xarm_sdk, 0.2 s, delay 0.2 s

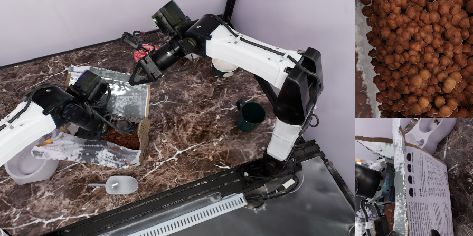R 321 -47 260, -4 85 -52, 65 -38 -66, 31. L 261 79 143, 13 -18 -98, -87 45 -20, 20. Camera -72 -34 790, 41 -15 -90, -32 -95 1
right.set_servo_cartesian([321.4, -46.8, 259.9, -128.2, -32.8, 25.5])
right.set_gripper_position(283)
left.set_servo_cartesian([260.8, 79.0, 143.2, -168.4, -5.5, -118.7])
left.set_gripper_position(178)

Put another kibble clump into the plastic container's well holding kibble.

right.set_servo_cartesian([319.8, -45.3, 260.3, -128.3, -33.0, 25.9])
right.set_gripper_position(282)
left.set_servo_cartesian([262.1, 80.9, 139.1, -169.3, -5.1, -118.2])
left.set_gripper_position(114)
